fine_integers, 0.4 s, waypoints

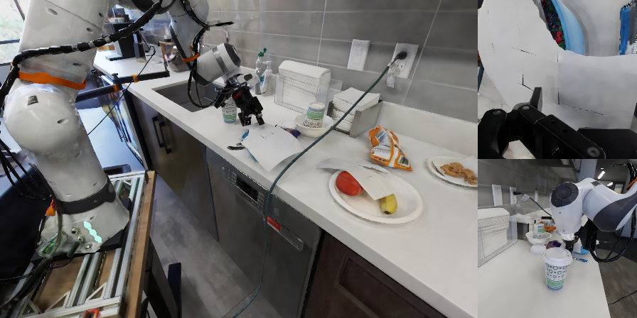R 521 259 52, 23 -67 -70, -24 66 -71, 88. Camera 298 -516 470, 15 81 -57, 98 -21 -5
52138,25856,5236,-4714,27482,-11468,8840

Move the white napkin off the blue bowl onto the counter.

52114,25676,6831,-4604,27121,-12095,7179
